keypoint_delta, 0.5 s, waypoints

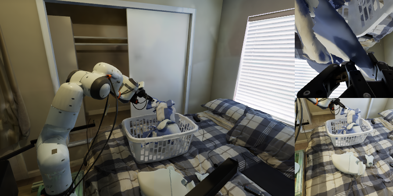R 41 427 1223, 72 62 33, -47 7 88, 24. Camera 920, 0 31 95, 100 0 0

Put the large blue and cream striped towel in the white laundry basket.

R498508503488501525510497483
